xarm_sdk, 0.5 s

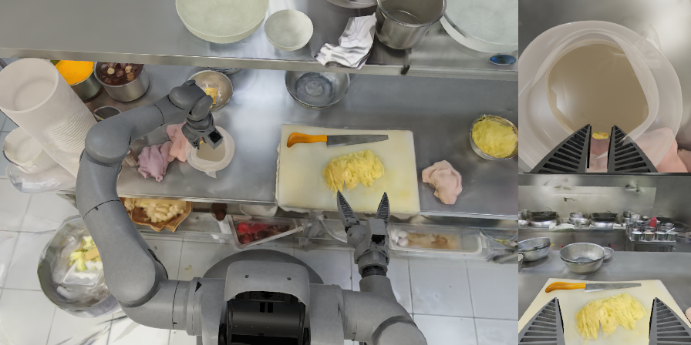R 343 -261 212, 94 0 -35, 0 -100 1, 119. L 577 250 18, 9 10 -99, -75 67 0, 26. Camera -47 6 1294, 38 2 -93, 6 -100 0
right.set_servo_cartesian([343.2, -260.8, 211.6, 177.9, -69.2, 2.2])
right.set_gripper_position(840)
left.set_servo_cartesian([577.1, 249.7, 17.6, 179.8, 7.8, -131.8])
left.set_gripper_position(182)

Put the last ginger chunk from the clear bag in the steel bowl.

left.set_servo_cartesian([578.0, 250.1, 18.4, 179.8, 7.8, -131.8])
left.set_gripper_position(131)
